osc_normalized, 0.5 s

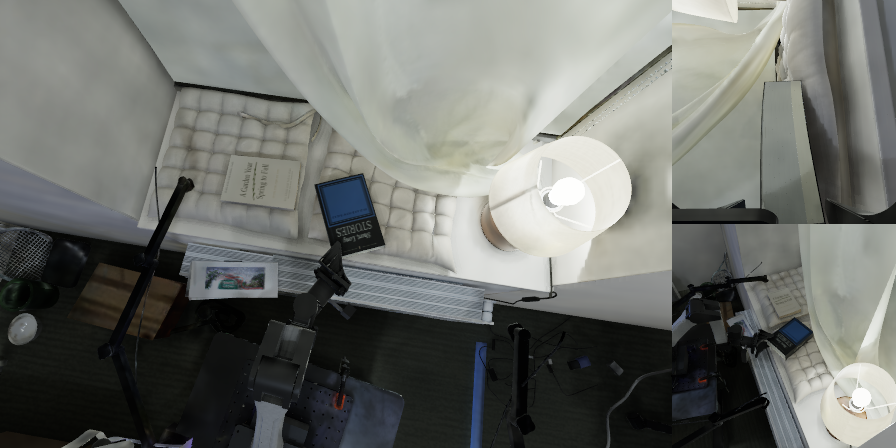R 519 12 84, 94 -34 -9, -9 2 -100, 73. Camera 364 -45 1046, 22 8 -97, 33 -95 0

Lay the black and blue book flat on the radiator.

[-0.001, -0.002, -0.004, 0.000, 0.000, 0.000, 0.14]
